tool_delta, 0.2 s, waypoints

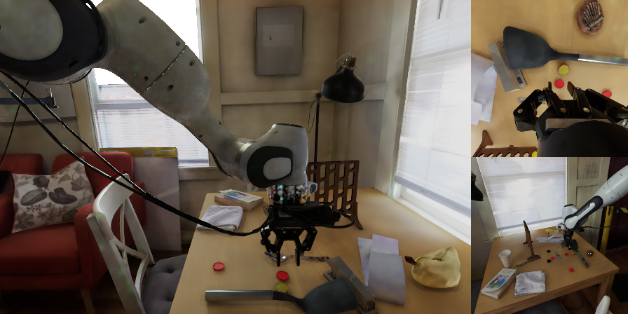R 122 394 538, 1 100 -1, -100 1 0, 45. Camera 458, -1 22 98, 100 3 0

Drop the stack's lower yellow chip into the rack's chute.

R522519514498500497499
